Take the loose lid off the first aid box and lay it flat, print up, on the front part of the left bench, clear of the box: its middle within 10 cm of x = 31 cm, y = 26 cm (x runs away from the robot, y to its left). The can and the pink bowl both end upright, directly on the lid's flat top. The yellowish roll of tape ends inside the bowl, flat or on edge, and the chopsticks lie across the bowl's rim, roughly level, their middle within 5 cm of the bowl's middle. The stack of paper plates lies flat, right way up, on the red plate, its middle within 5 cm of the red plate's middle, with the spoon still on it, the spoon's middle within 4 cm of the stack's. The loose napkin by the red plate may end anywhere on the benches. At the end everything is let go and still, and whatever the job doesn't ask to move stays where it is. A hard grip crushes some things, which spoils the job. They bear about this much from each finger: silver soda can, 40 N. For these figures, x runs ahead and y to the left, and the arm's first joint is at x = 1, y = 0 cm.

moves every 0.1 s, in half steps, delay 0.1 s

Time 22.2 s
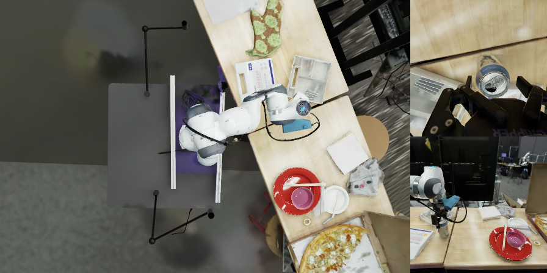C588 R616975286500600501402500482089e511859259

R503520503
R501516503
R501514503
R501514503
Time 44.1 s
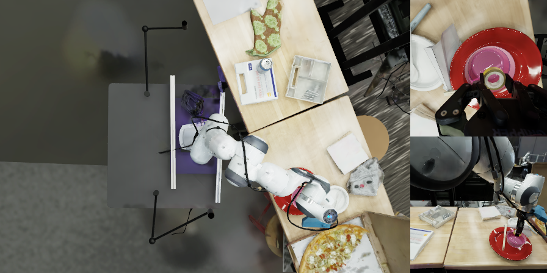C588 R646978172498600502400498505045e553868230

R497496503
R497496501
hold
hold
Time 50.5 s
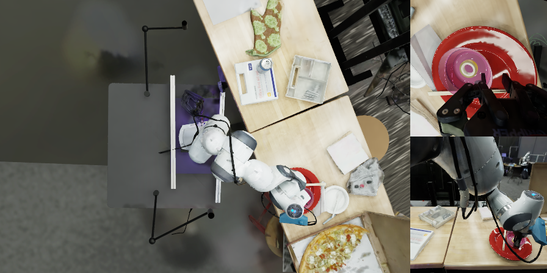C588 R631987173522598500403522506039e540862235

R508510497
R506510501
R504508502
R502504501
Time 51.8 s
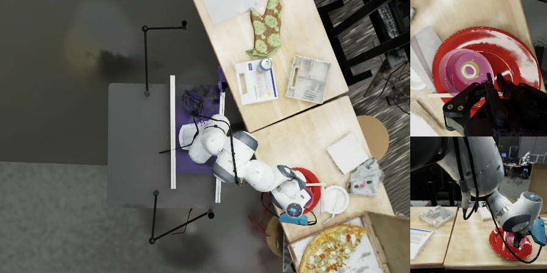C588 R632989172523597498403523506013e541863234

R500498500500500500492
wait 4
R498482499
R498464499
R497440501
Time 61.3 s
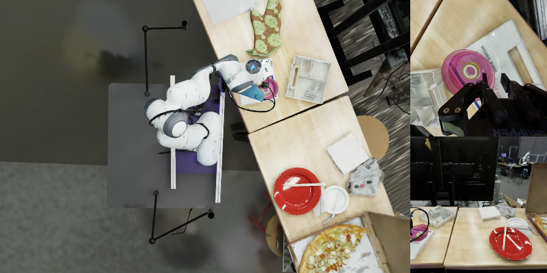C588 R582981320521597489410524537034e470878273

R504426476520560498500
R517436451525570498500
R538462412526578500500
R555484382526582500500
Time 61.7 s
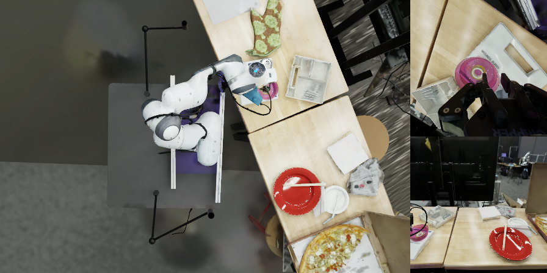C588 R583971316519598491424520561034e466881272

R568502364524584504500
R571510356524586504500
R572512359524586506500
R573510362524586506500
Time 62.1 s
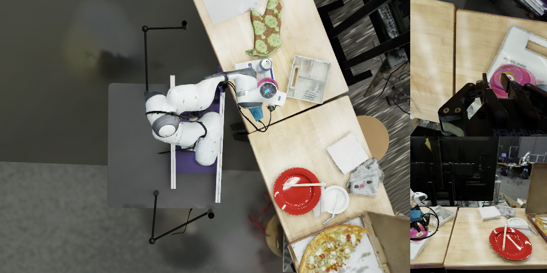C588 R593970296515599495454512588034e467883278

R577510361520574504500
R580514360517562505500
R586516356514542504500
R592518352512524503500
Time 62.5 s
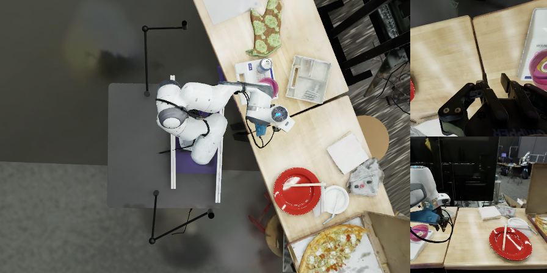C588 R602971273513599497487505599034e478879287

R598518349507510503500
R603518346507504503500
R606520345507502503500
R609520344510500502500
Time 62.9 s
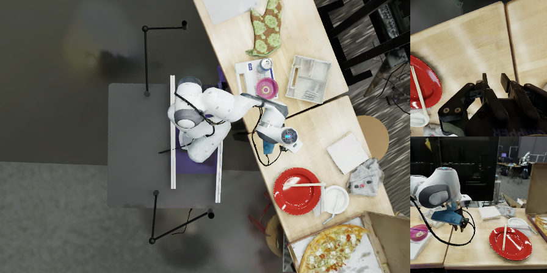C588 R613972249512599496495505600034e497870287

R611522343510500502500
R612524342511498500500
R615526340509498500500
R615528340510498498500
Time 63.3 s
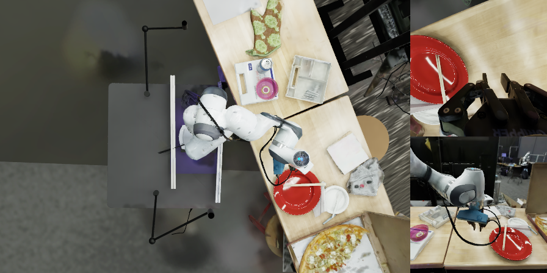C588 R625972225511599496495505600034e518862274

R614528347510500498500
R613530350512500498500
R602530370510502498500
R592530387511504496500
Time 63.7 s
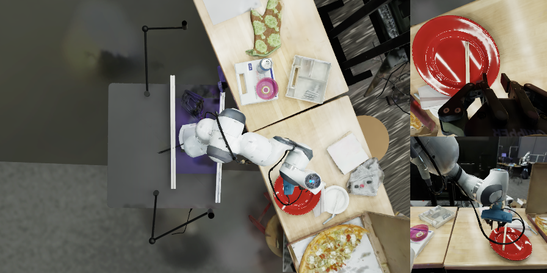C588 R637973202510599496493505600034e533859253

R574530421510504498500
R558526447510504498500
R541522472507504499500
R525520487506504501500
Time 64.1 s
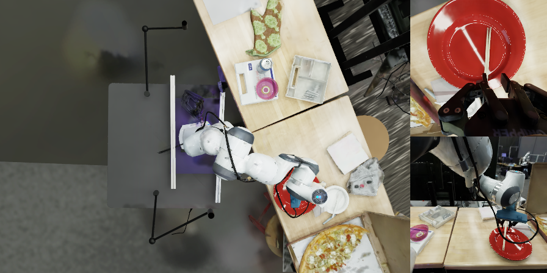C588 R646974189512599499493502600034e539862237

R516518494504504502500
R508518497503504503500
R507518499503504503500
R507518499504504502500
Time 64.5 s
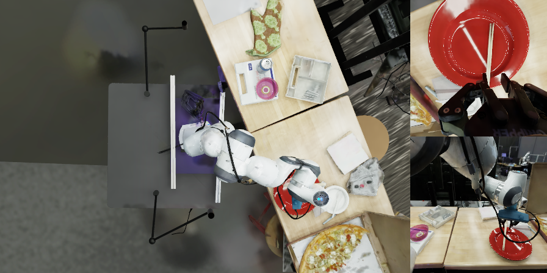C588 R648975188512599499493502600034e541862235

R509518500
R507514499
R506508501
R504502500
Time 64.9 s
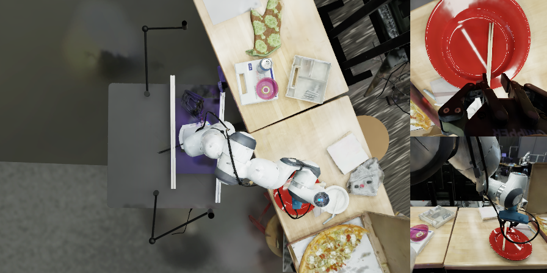C588 R648977188511599501495500600034e541863233

hold
hold
R498496499
R496498498
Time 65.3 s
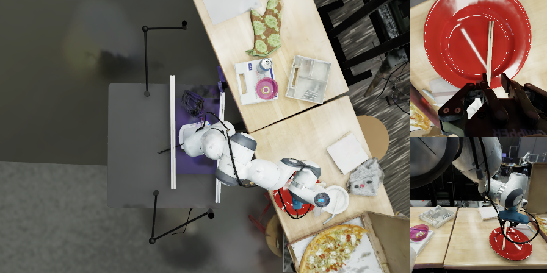C588 R649977188511599501495500600034e542864232

R496498498
R496498498
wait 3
R497510501
R499524502
R502546501
R506564502
R509578504
R512584503
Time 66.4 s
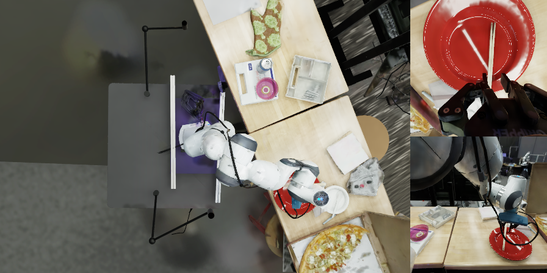C588 R648981188511599499494501600034e543864230

R514578504
R514572502
R514556504
R514544504
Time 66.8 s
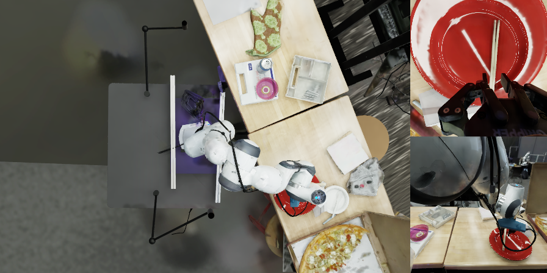C588 R649991188511599500494501600034e546867225

R511528505
R512518503
R510512502
R510510502
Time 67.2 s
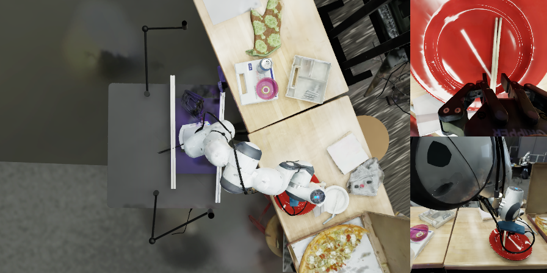C588 R649994188511599500494501600034e548868223

R510510502
R508510501
R508510501
R506508501
R504504500
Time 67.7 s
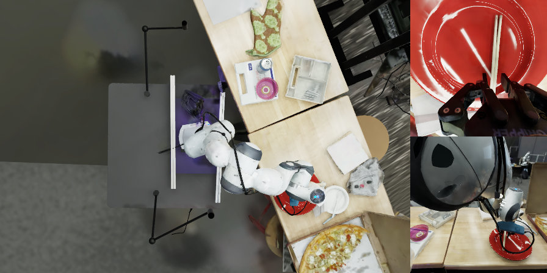C588 R650995188511599500495501600034e548869223

hold
hold
hold
hold
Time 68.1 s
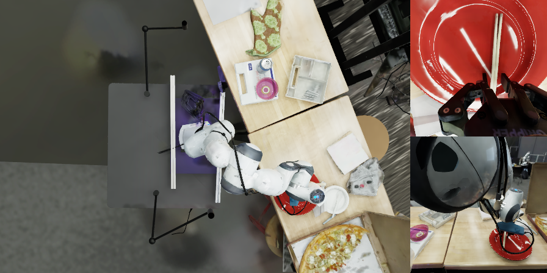C588 R650996188512599500495500600034e548869222

R500498500499500502466
R497500501499500502466
R497500501501500503470
R497500501501500503479
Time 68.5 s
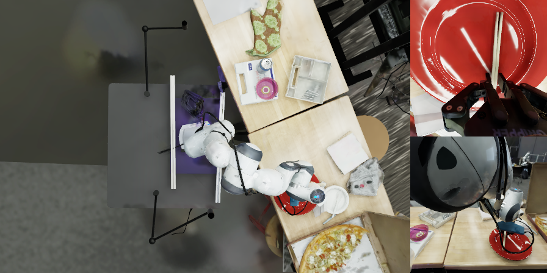C588 R651995188512599500495501600017e548869222

R496500500501500503488
R496500500501500503490
R497500501501500503490
R497500501501500503490
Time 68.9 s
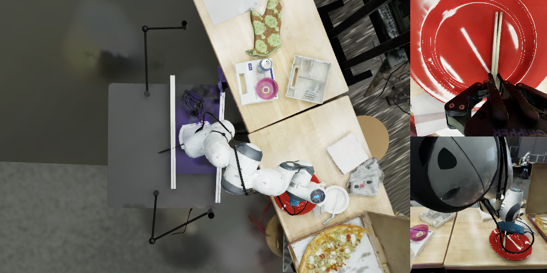C588 R651995188512599500495501600011e548869222

R497482501
R497464501
R499436502
R498412504
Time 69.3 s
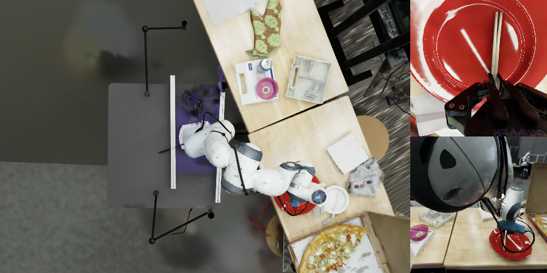C588 R651994188510599500495500600011e548869223

R497410507
R492420509
R490446509
R488470508
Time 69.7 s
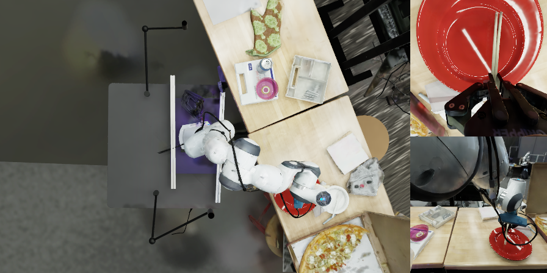C588 R652983187510599500496501600011e546866227

R488486508
R491492507
R491494507
R491494505
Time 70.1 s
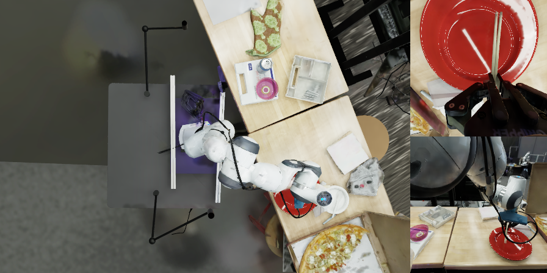C588 R652981188510599500496501600011e545865229

R489494504
R490496502
R492498503
R495500502
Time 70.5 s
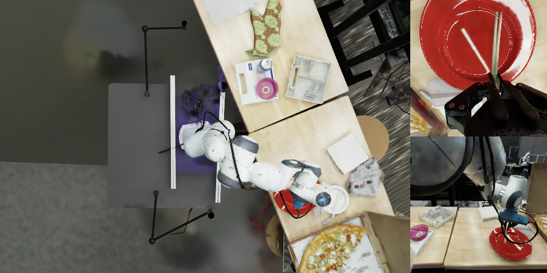C588 R651980188511599501495500600011e544865229

hold
hold
R503502497
R505502498
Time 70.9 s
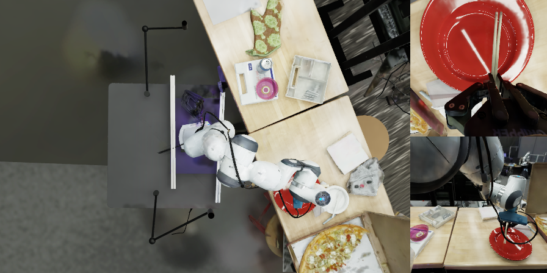C588 R650980189510599500495500600011e544864230

R505502498
R505502498
R505502498
R505502498
R505502498
R500494509
R496486520500498500490
R483482549
R467478575
R447480608497496503490
R431480629494494504490
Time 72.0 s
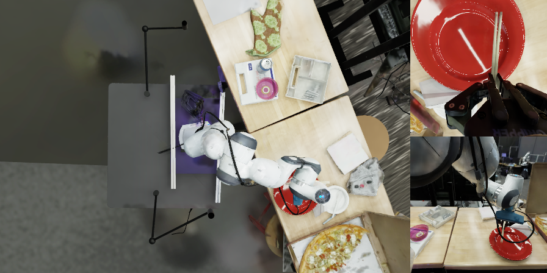C588 R649979195511599503494498600011e542863234

R417480647493494506490
R408480656491494505490
R403480659491494505490
R399480659491494505490
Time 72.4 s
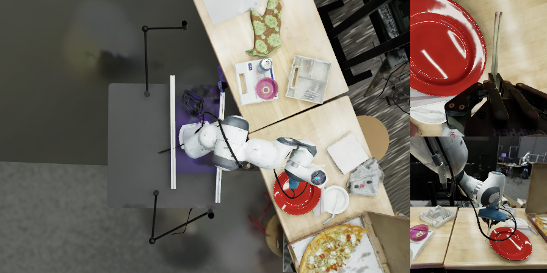C588 R642978218509599504491497600011e535860250

R398480656491494505490
R398480654491496505490
R401480653491496505490
R403480654491498505490
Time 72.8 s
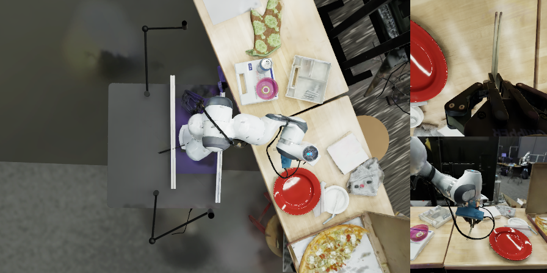C588 R630976243507600503487497599011e521860268

R405482655492498503490
R407482654492500503490
R408482652494500504490
R410482653494500504490
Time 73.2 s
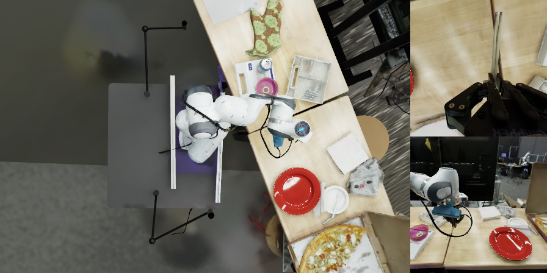C588 R618974269504600502483498599011e505864278

R412484654494500504490
R414484654495500502490
R419486648495500502490
R425486642497500503490
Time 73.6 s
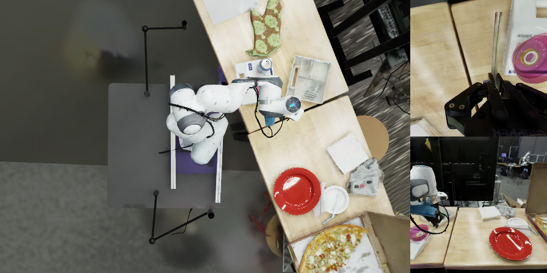C588 R606973293503600501480499598011e491869282

R438500623
R449514607498500504490
R465534572e511496500
R478546545
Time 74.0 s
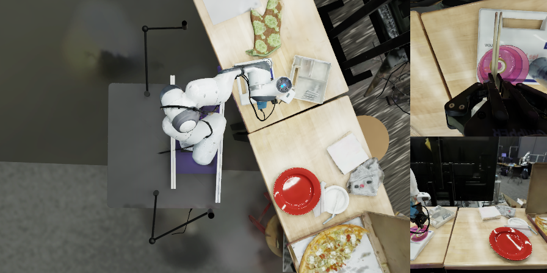C588 R597975311502600500478501598011e485872282

R493540527
R500534515
R505522509501506503490
R506512507
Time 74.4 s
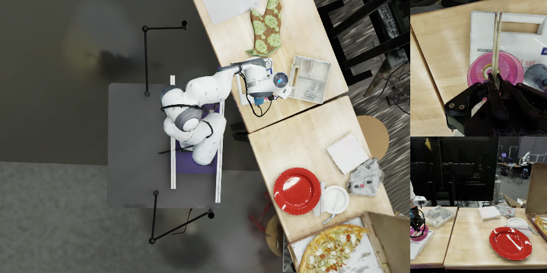C588 R594980315501600499478501597011e486872282

R506506507
R507502509
R507500509
R507500509
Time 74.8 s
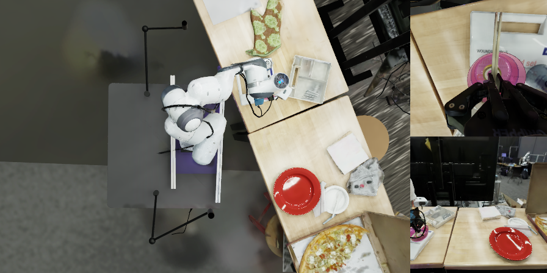C588 R594981314500600499479501598011e487871282

R505500509
R506500507
R505498504
hold
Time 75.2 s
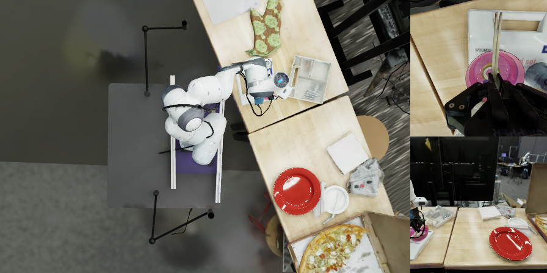C588 R595981315501600499480501598011e488871282

hold
hold
hold
hold
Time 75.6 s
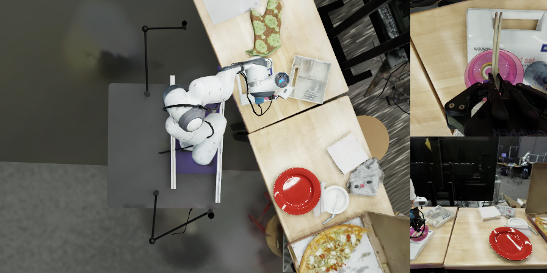C588 R595981316500600500481500598011e489871282

hold
hold
hold
hold
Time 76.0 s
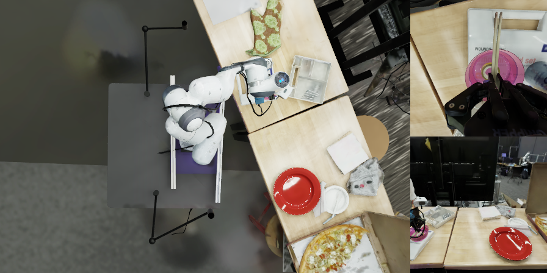C588 R595981316501600499480501598011e489871282

hold
R498498499500500500524
R498498499500500500524
R498498499500500500523
R498498499500500500514
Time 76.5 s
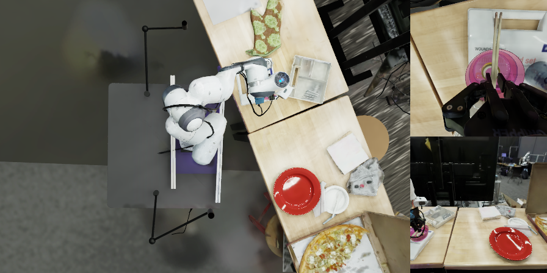C588 R595981316501600499480501598025e489871282

R498498499500500500505
hold
hold
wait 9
R499482497
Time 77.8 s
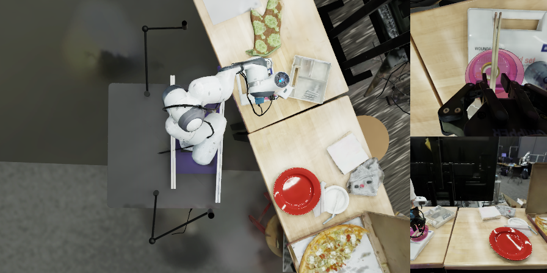C588 R595981316501600500480501598035e488871282

R499462497496500498500
R513438480492498499500
R527420464486498496500
R559438425483498495500
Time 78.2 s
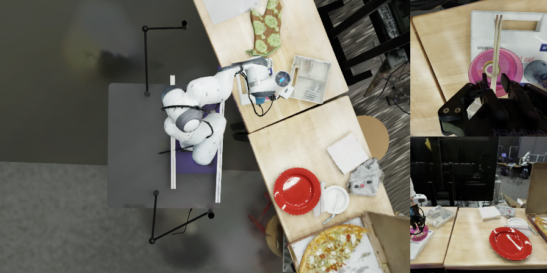C588 R596975314501600497480503598035e487871282

R584466392482498497500
R602494365481498498500
R614512353483496499500
R621518356485494500500
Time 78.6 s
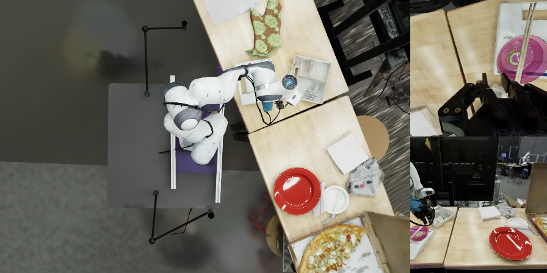C588 R606969297505599486481515597035e489872285

R625524362487492499500
R626526369487492499500
R629528373487492499500
R630528375489490500500
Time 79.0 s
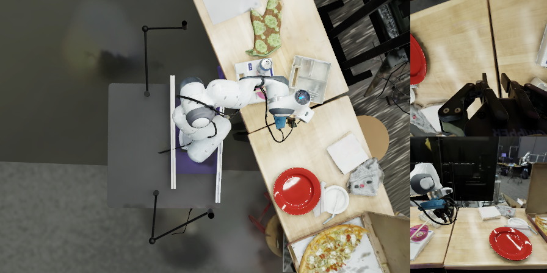C588 R622970273507596474482526595035e504869288

R632526376490490498500
R632526376492490499500
R634524377493490497500e651476408
R631522383494492498500
